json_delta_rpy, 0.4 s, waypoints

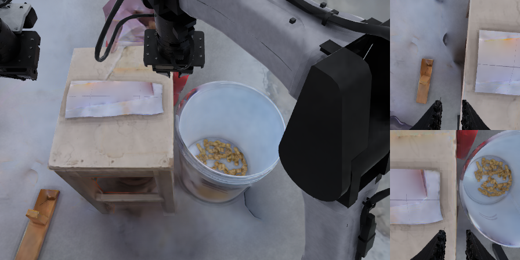R 412 -37 123, 22 -2 -98, -11 -99 -1, 20. L 429 240 122, 22 2 -98, -6 -100 -3, 19. Camera 54 0 553, 46 -12 -88, -13 -99 7

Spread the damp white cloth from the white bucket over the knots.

{"right": {"position": {"x": -24.6, "y": -24.7, "z": 9.5}, "rotation": {"roll": -0.5, "pitch": 1.3, "yaw": 1.1}, "grip": 0.20}, "left": {"position": {"x": -20.0, "y": 14.5, "z": 12.6}, "rotation": {"roll": -0.7, "pitch": 0.3, "yaw": -1.6}, "grip": 0.20}}
